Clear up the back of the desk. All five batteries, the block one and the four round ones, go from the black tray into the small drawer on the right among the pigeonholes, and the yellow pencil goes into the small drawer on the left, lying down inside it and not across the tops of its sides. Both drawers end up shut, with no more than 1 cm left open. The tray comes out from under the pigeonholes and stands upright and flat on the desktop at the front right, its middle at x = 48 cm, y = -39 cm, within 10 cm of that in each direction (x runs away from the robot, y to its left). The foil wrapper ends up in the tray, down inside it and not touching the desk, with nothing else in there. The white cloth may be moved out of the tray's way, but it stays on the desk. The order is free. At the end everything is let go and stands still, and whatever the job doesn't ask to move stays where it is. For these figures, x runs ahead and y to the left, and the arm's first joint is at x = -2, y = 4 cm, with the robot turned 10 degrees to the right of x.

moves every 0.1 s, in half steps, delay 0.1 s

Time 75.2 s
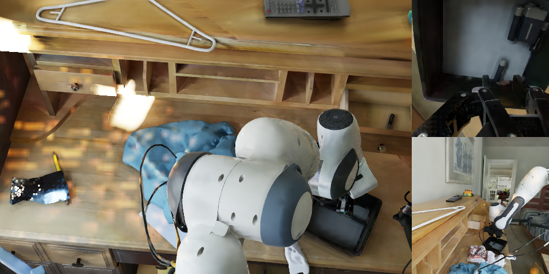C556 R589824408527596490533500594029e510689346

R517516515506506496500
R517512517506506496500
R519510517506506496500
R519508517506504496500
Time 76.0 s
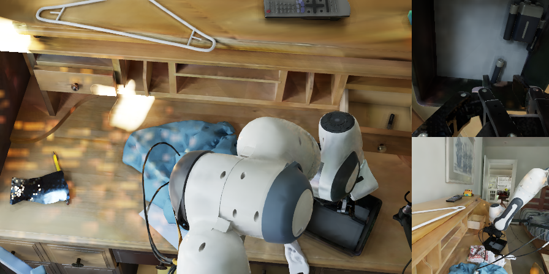C556 R591826409527596492535498594029e511690347

R502502504
hold
hold
R498496498
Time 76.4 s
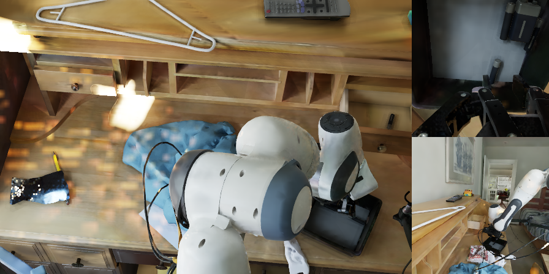C556 R592827410528596492536497593029e511692349

R498496498
R498498498
R498498498
R498498498
R498498498
R498498498
R498498498
R498498498
R498498498
R498498498
R498498498
R498498498
R504514496498498502500
R508530495498496504500
R508530495498496504500
R512540495498494504500
R516544499498494500500
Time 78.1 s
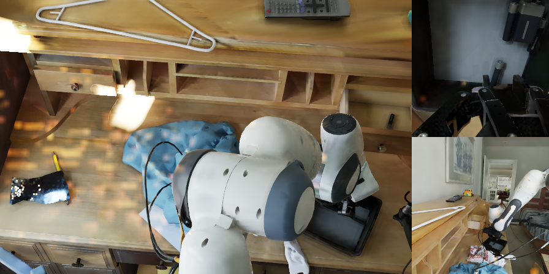C556 R592828409526596492536498593029e512692349

R516546501498494500500
R516540505498494498500
R514538507
R515534509
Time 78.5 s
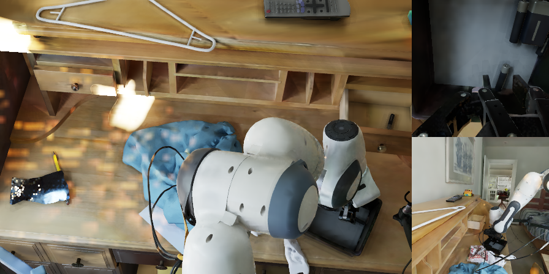C556 R593833407526596491536499593029e514694351

R515532509
R515532509
R516530507
R515528509
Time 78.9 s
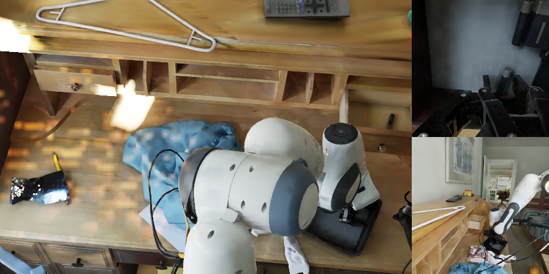C556 R593835407526596491536499593029e514695352

R515524509
R513520509
R511518509
R509516509
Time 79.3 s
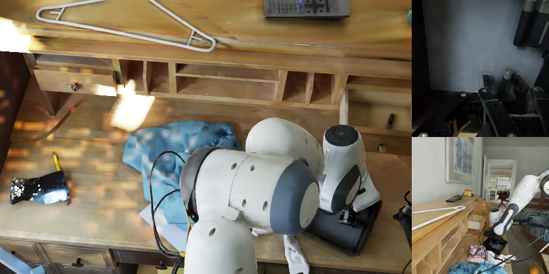C556 R594836407526596491536499593029e515696353

R509516509
R509516509
R510514507
R508510505
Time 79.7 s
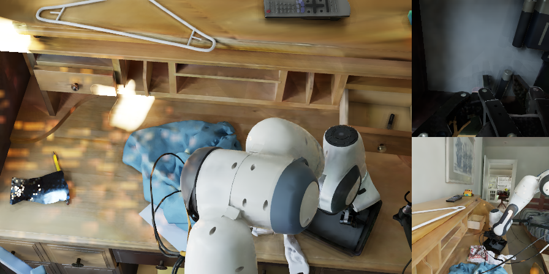C556 R594837408526596492534499594029e515697354

R506506504
R502504502
hold
R498504498
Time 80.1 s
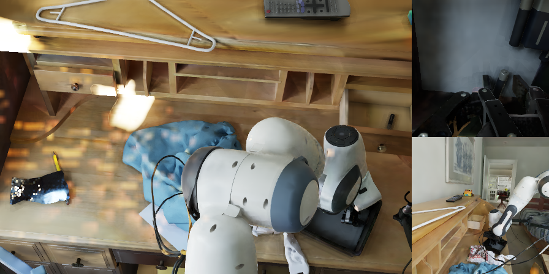C556 R595838409527596492533499594029e515698355

R498504498
R498504498
R498504498500502500472
R498504498500502500472
R498504496498502500474
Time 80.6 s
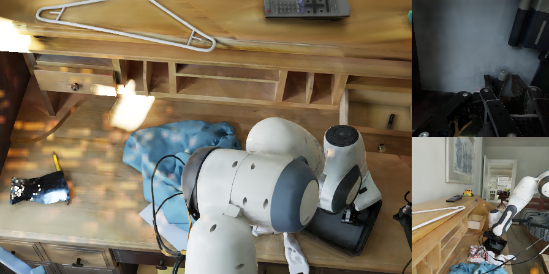C556 R595838409527596492533498594017e515698355

R496506494498500502484
R494502494498500502491
R494502494498502502491
R494502494498502502491
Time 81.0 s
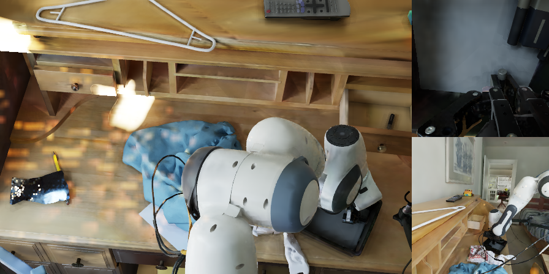C556 R595838409527596492533498594010e515698354

R494502494
R494502494
R494502494
R494502494
R494502494
R494502494
R494502494
R488460499498500500491
R480420505
R479376513498484498491
R482340523498470496491
R489334521498458496491
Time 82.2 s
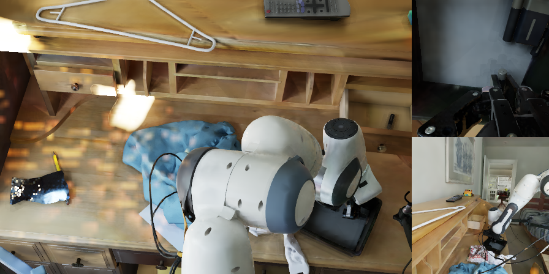C556 R595831411528596492530500595010e513695352

R493342514498450496491
R497354508498446496491
R498366504498446496491
R495364510498446494491
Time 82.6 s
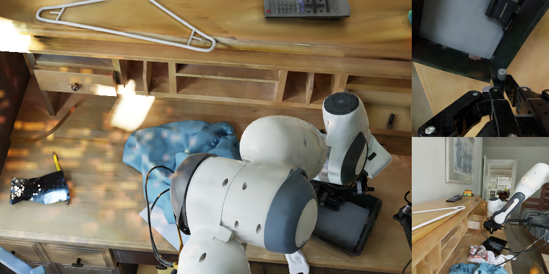C556 R596810417533594498507500600010e511686341

R491358517499444492491
R488354533499444490491
R485352547497444488491
R486358551497446486491
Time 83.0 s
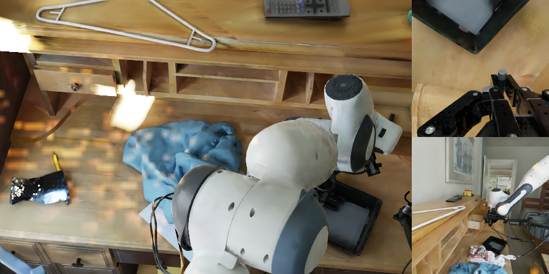C556 R596792422537593507479501598010e513680331

R488366553497446482491
R487384541497448480491
R486396527498448478491
R489418517499448480491
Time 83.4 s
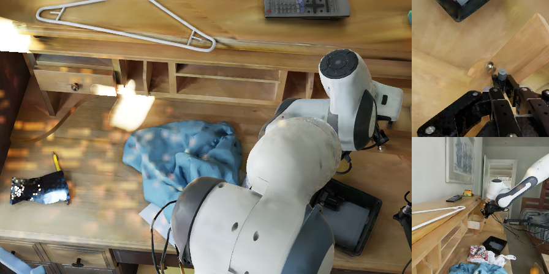C556 R595773432543589517452506588010e513676324

R489434513501446480491
R497464520501444482491
R502490524501442484491
R516520537501444486491
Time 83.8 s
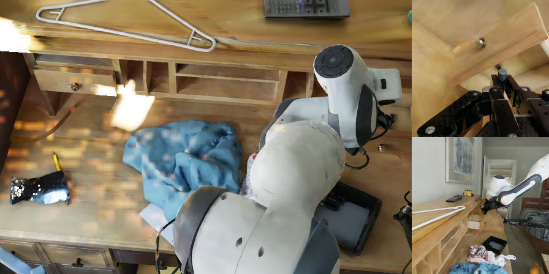C556 R595767436545585526434512575010e514675320

R527540548499446488491
R527536542499460488491
R533544548499464488491
R536546559499466488491
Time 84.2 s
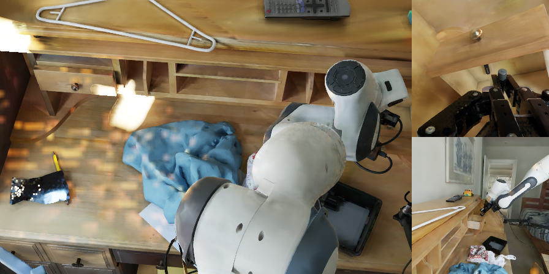C556 R597773441541584535419516556010e515677326

R542546567499464490491
R546548567499468490491
R546544563501474490491
R542534557503478490491
